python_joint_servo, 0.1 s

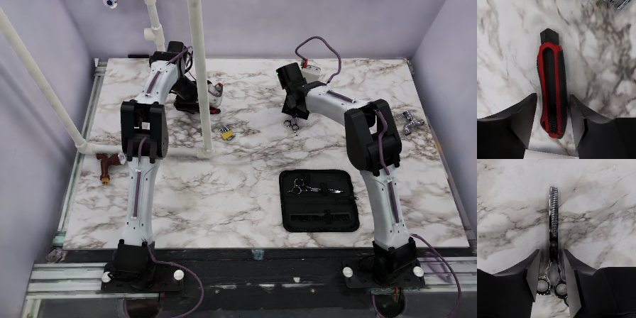R joints 24 136 103 -25 28 36, 524 -137 18, 61 -24 -76, -36 -93 0, 32. L joints -7 151 137 -65 27 100, 548 194 23, 12 -47 -88, -93 27 -27, 45. Camera -193 82 942, 50 -2 -86, -2 -100 1
right.servo_j([0.415, 2.368, 1.800, -0.444, 0.493, 0.637])
right.gripper.move(0.032)
left.servo_j([-0.116, 2.630, 2.397, -1.130, 0.471, 1.739])
left.gripper.move(0.045)

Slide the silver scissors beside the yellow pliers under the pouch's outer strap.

right.servo_j([0.415, 2.372, 1.799, -0.444, 0.490, 0.638])
left.servo_j([-0.112, 2.633, 2.387, -1.126, 0.476, 1.733])
left.gripper.move(0.029)
